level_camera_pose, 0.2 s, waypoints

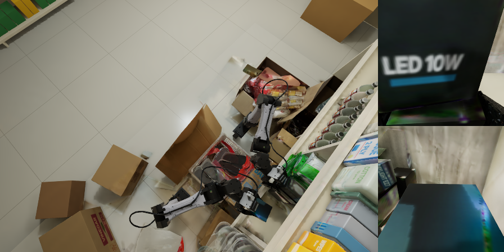R 308 910 -96, 84 13 -52, -52 -2 -85, 65. L 467 986 4, 71 12 -69, -70 1 -72, 78. Camera 1640, 0 95 30, 100 0 0
R577728226584513448448498415065 L617747251571512431430501428078

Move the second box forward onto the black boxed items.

R577727226584513448447498415060 L617747251571513431430502428070
